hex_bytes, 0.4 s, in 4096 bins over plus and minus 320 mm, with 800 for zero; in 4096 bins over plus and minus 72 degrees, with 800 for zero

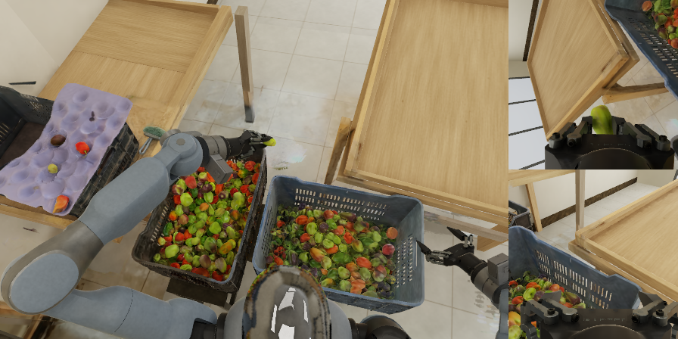R 455 992 291, -29 58 76, 93 -2 36, 103. L -28 791 520, 65 59 48, -52 80 -29, 27. Camera 1161, -7 88 48, 100 8 0

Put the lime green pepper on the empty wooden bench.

800800800800800800000BBD8739077D09E896ACBB
